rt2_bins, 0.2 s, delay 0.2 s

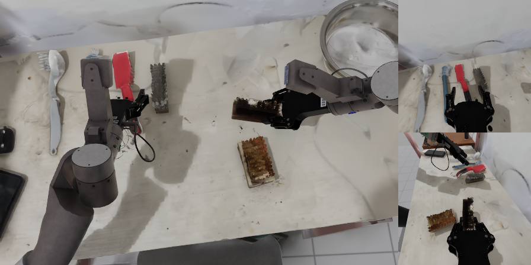R 431 -150 76, 14 73 -67, 98 -19 0, 33. L 488 149 96, 79 -9 -61, -10 -99 2, 69. Camera 147 -5 850, 31 0 -95, -7 -100 -3

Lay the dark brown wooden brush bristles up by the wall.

0 134 134 127 129 129 99 255 128 126 127 128 129 128 0
